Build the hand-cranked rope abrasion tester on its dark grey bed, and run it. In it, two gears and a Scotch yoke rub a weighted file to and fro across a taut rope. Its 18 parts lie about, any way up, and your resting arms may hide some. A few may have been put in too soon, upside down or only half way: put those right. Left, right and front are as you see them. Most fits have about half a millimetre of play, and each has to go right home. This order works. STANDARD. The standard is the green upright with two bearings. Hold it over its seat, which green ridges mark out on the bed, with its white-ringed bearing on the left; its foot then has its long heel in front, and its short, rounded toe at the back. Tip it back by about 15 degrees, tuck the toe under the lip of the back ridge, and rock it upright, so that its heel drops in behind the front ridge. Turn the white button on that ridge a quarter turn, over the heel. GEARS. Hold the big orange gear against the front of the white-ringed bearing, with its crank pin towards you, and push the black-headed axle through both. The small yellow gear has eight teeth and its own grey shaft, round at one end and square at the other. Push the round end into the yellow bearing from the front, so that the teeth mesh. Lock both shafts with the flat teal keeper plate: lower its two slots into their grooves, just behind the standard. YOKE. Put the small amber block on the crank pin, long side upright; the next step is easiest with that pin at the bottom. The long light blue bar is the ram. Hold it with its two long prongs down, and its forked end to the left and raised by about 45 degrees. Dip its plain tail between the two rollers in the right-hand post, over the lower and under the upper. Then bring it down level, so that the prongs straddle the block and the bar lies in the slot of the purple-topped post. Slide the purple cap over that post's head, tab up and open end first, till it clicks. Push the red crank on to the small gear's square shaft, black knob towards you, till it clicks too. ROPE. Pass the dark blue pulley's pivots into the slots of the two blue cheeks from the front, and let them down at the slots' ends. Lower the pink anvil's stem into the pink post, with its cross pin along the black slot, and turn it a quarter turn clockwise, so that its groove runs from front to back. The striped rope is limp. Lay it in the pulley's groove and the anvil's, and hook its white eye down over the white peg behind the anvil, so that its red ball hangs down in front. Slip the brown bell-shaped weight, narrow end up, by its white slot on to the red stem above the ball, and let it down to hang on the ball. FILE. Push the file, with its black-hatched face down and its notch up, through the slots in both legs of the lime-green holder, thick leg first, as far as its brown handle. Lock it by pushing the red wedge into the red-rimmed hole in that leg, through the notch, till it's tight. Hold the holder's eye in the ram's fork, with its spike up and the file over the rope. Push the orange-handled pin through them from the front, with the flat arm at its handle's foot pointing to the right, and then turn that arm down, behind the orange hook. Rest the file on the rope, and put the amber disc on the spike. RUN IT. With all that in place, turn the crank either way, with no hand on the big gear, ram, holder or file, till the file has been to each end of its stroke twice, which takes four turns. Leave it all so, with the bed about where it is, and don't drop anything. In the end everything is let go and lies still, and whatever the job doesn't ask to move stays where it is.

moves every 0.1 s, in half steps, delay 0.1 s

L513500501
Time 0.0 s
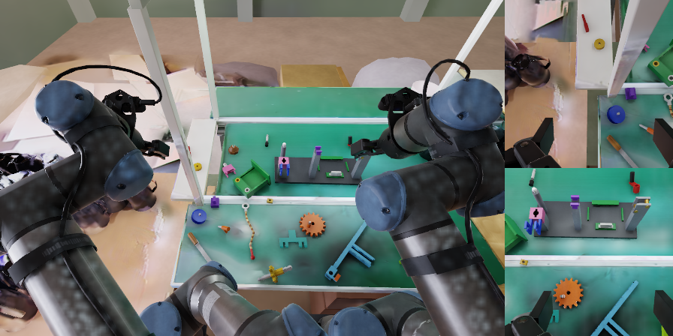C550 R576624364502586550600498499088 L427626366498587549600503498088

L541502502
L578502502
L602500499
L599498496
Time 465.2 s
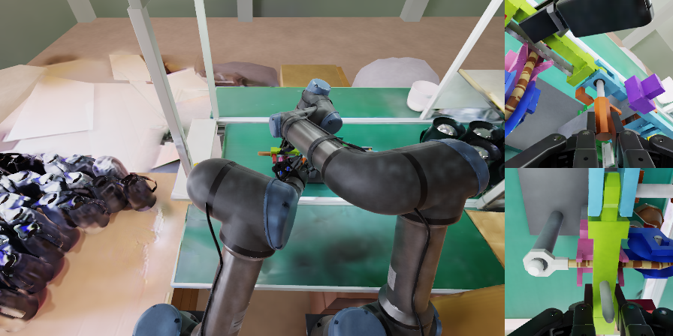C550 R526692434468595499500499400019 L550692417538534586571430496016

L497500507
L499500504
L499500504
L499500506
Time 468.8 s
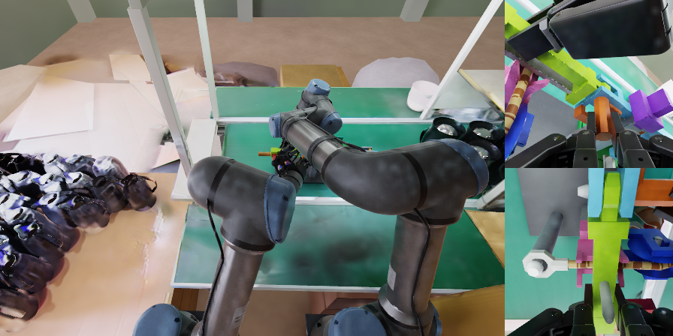C550 R526692434469595498500498400019 L550692424538534586571430496016

hold
hold
R500500500500500500514
R500500500500500500507
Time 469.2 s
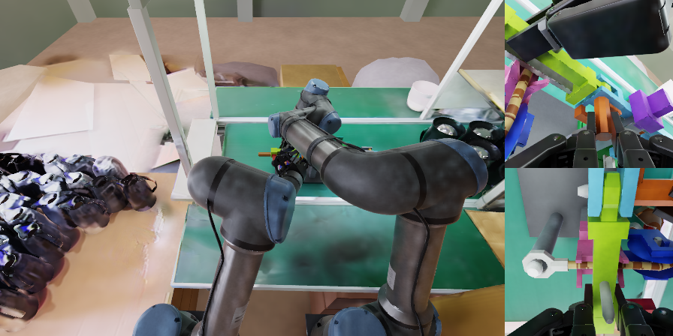C550 R526692434469595498500498400019 L550692424538534586571430496016

R500500500500500500507
hold
hold
hold
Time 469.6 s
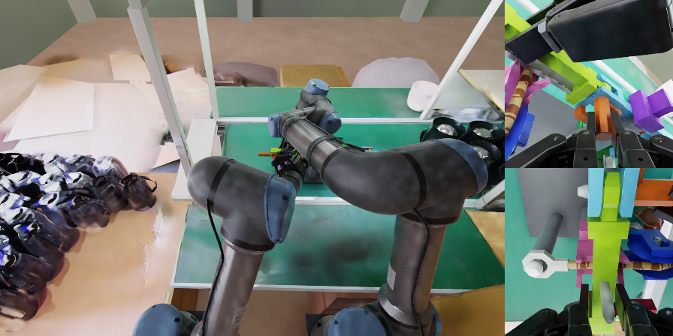C550 R526692434469595498500498400026 L550692424538534586571430496016

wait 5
R506482501
R511464502
R521436502
R525422503
R519442502
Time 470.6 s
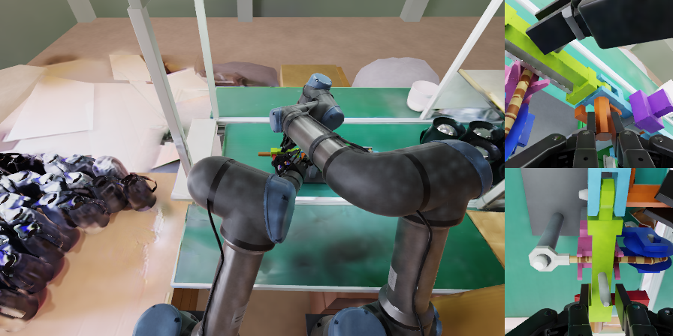C550 R529684434469595498500498400026 L550692424538534586571430496016

R509472502
R502494502
R502496502
R502496500
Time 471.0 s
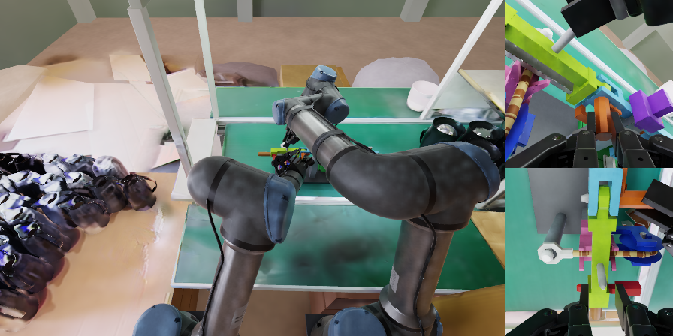C550 R530681434469595498500498400026 L550692424538534586571430496016

hold
hold
hold
hold
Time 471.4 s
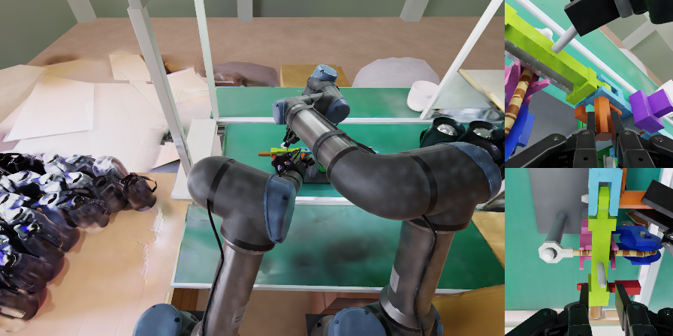C550 R531680434469595498500498400026 L550692424538534586571430496016

R532492506
R611470512499500506500
R709440512499502515500
R769422497500502520500
R759422479504502520500
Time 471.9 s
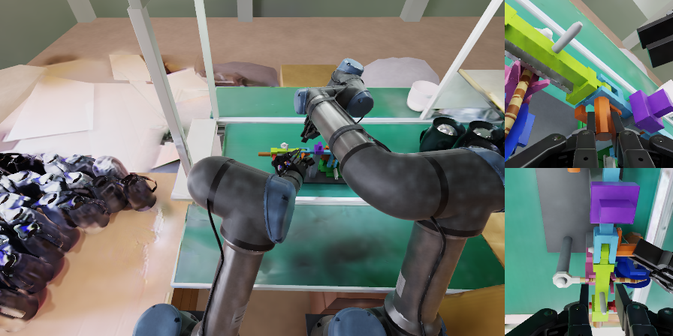C550 R561671435462593498499498400026 L550692424538534586571430496016

R686444473505502513500
R590474483503502505500
R522494495
hold
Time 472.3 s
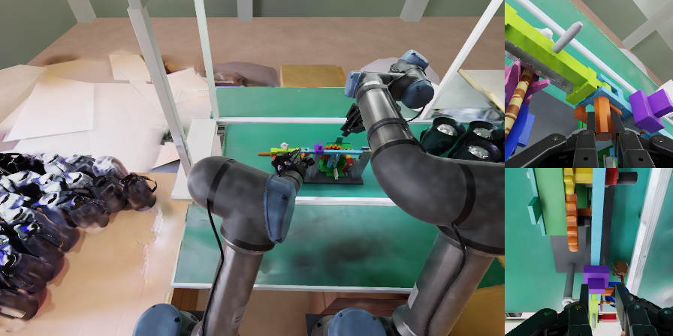C550 R584664432457590501499500400026 L550692424538534586571430496016

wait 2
L500500500501500514490
L500500500502500528490
L500500500502500540490
L500500500500500541490
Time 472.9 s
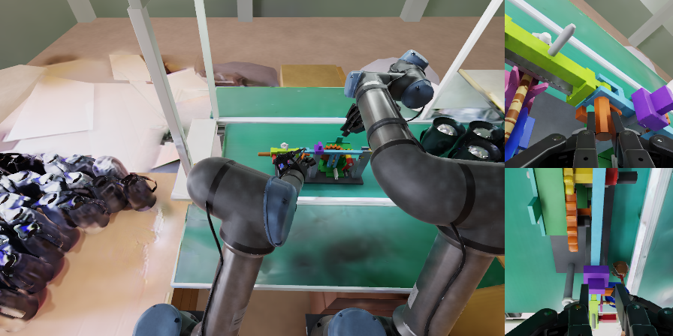C550 R584664432457590501499500400026 L549692424532539586582443496016

L500500500500500541490
L500500500500500541490
L500500500502500540490
L500500500503500542490
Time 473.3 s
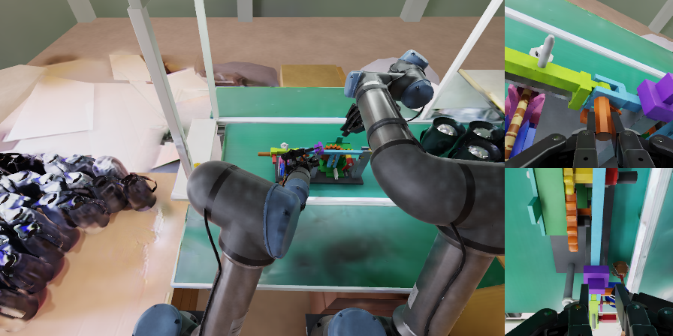C550 R584664432457590501499500400026 L549693424521545587594466495016

L500500500503500542490
L500500500500500541490
L500500500500498541490
L500500500500498541490
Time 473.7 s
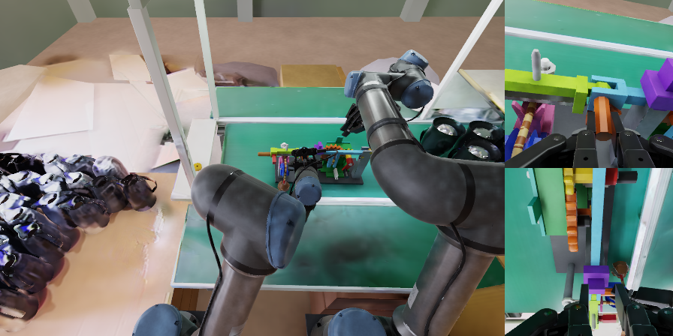C550 R584664432457590501499500400026 L549692424510549587599488495016

L500500502503500542490
L500504502500500541490
L502504502501500526490
L502504500500500510490
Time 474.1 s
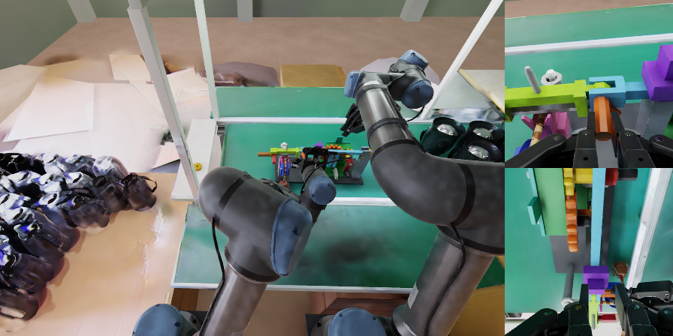C550 R584664432457590501499500400026 L549692424497549587599512496016

L502504500
hold
hold
L500502500499500516490
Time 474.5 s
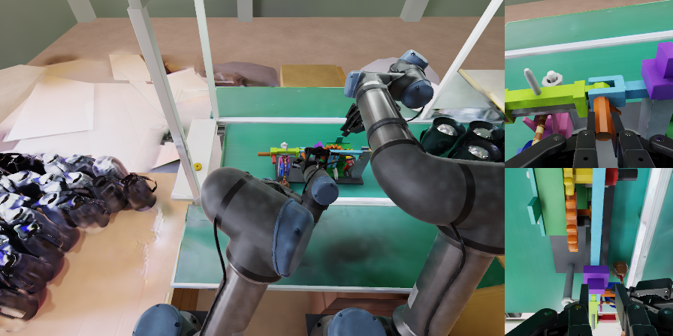C550 R584664432457590501499500400026 L549692424498548587599513496016

L500502500500500531490
L500502500501500543490
L500502500501500543490
L500502500501500543490
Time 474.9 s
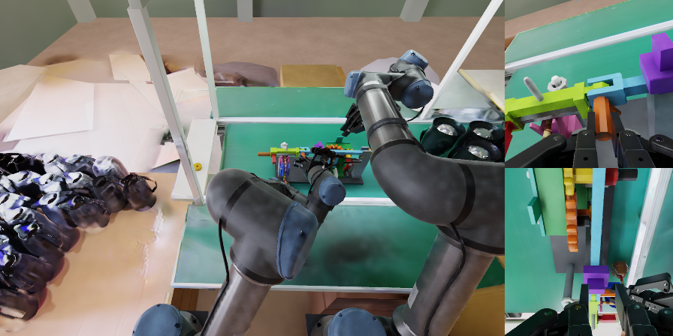C550 R584664432457590501499500400026 L548692424488547588594533496016

L500502500501500543490
L500502500503500542490
L500502500501500543490
L500502500501500543490
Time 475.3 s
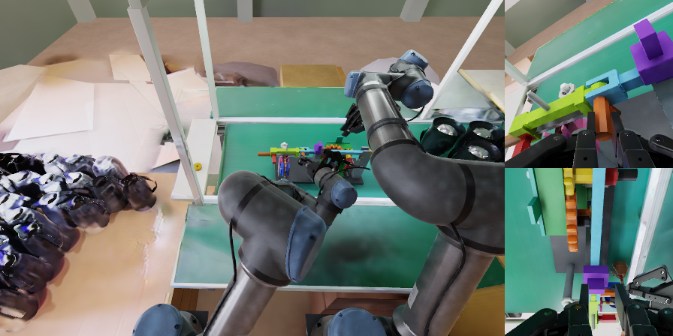C550 R584664432457590501499500400026 L548692424475540588580560496016

L502502500500500541490
L502502500501500526490
L502502502500500510490
hold
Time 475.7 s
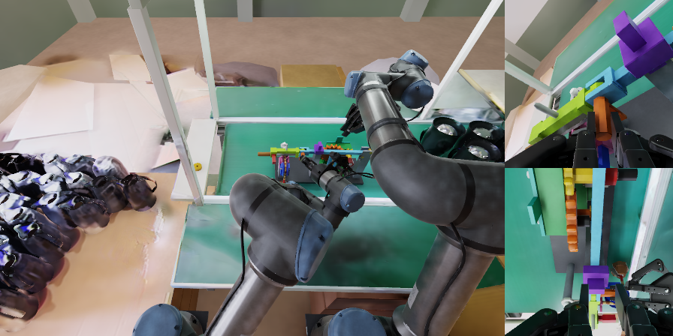C550 R584664432457590501499500400026 L548692424469535588570571496016

hold
hold
L502502500500500500522
L502502500500500500522
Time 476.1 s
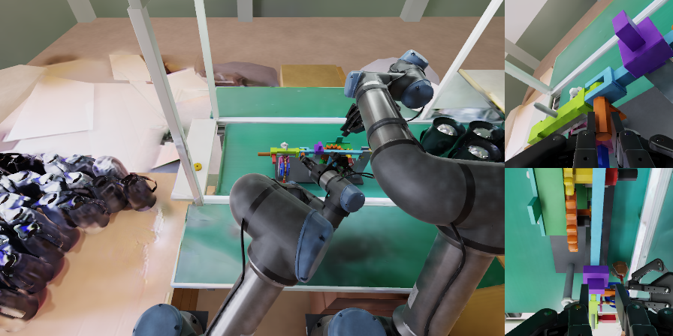C550 R584664432457590501499500400026 L548692424469536588570571496020

L502502500500500500522
L500502500500500500512
hold
hold
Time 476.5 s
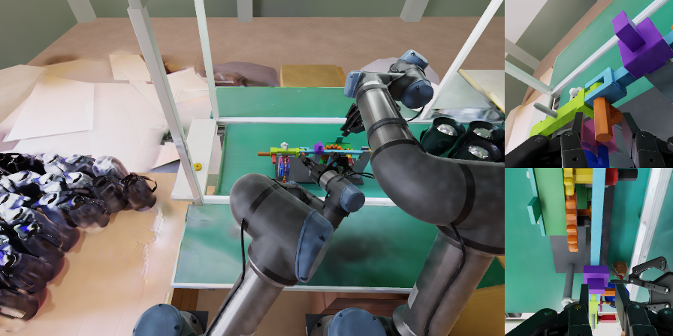C550 R584664432457590501499500400026 L548692424469536588570571496038

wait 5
L504496491
L507494484
L508490478
L506486480
L505488485
L505488487
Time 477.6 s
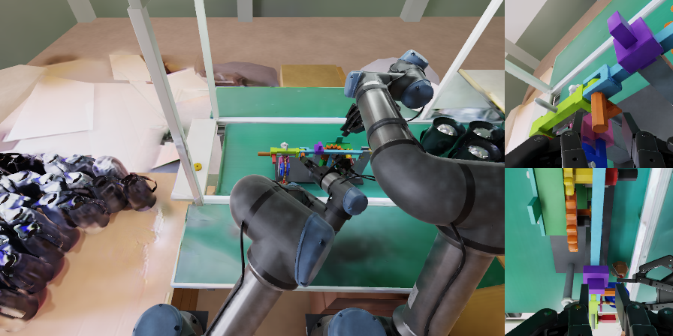C550 R584664432457590501499500400026 L550692421469536588570571496038

L505488487
L505488485
L505490485
L503490487
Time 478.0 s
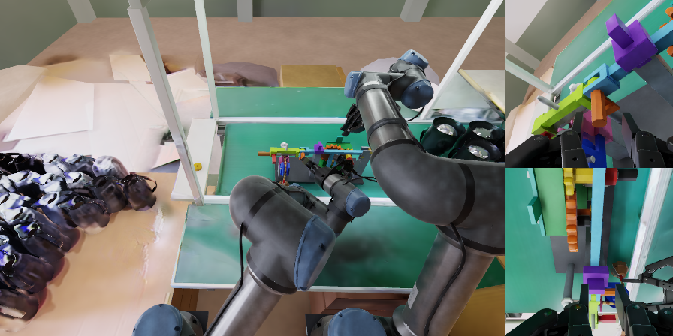C550 R584664432457590501499500400026 L551691418469536588570571496038

L504490489
L502490491
L504490491
L502490491
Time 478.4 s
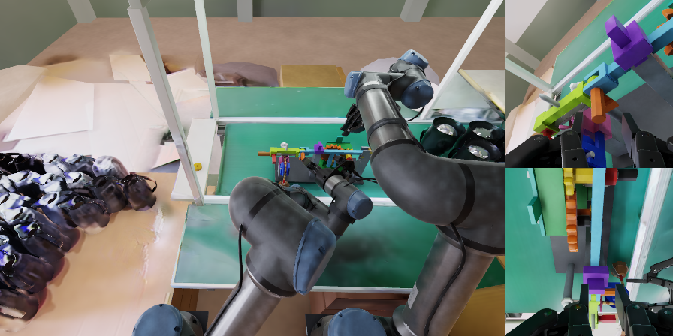C550 R584664432457590501499500400026 L551690417469536588570571496038

L502490491
L501492494
L503492493
L503492493
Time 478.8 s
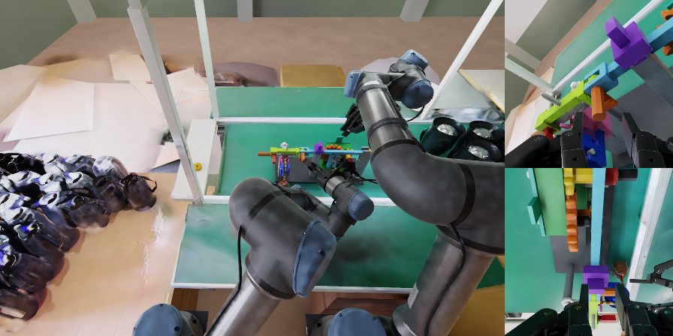C550 R584664432457590501499500400026 L552689416469536588570571496038

L503492493
L501492494
L501492494
L501492494
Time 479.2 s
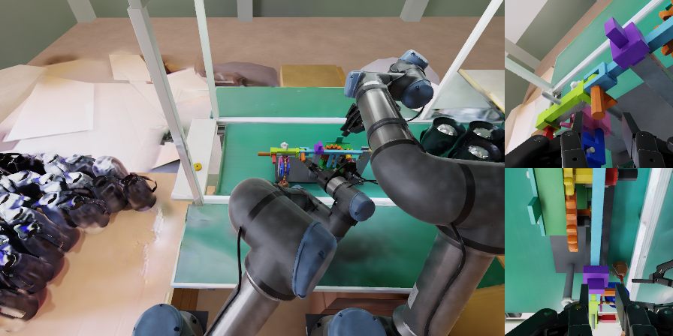C550 R584664432457590501499500400026 L552689415469536588570571496037

L503492493
L503492493
L503492493
L501492496
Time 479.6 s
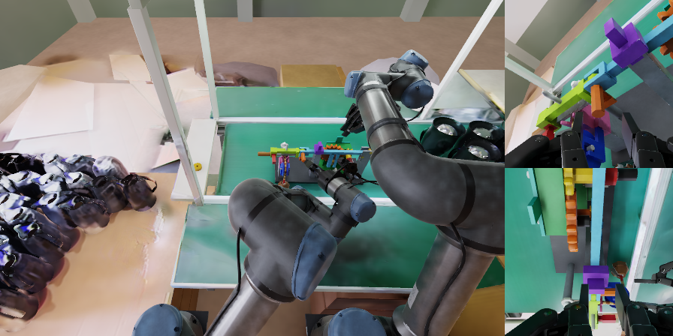C550 R584664432457590501499500400026 L552689414469536588570571496037

L500492498
L500494498
L500494498
L500496498
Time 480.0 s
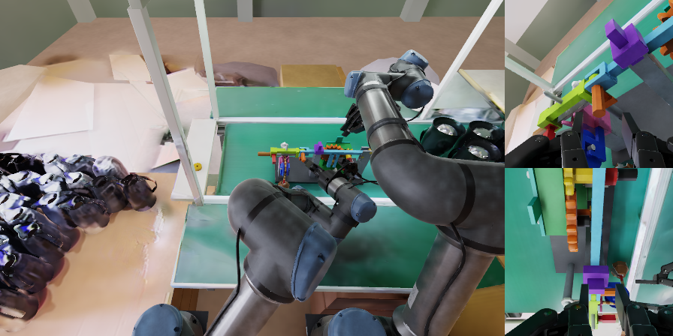C550 R584664432457590501499500400026 L552688413469536588570571496037

hold
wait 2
L492496502498500502500
L465486509493502508500
L426474516484502513500
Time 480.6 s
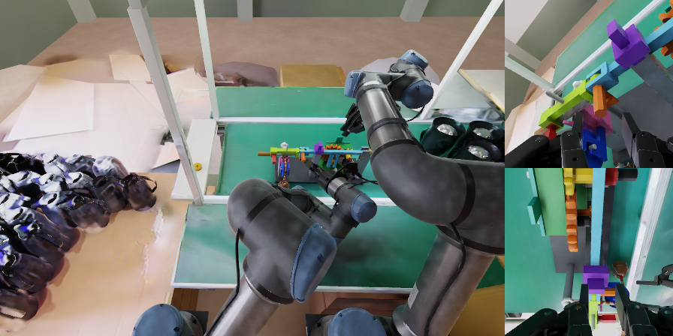C550 R584664432457590501499500400026 L551687413469536588569572495037

L382464521475504519500
L349458511468504523500
L320458497463508526500
L301464474459508527500
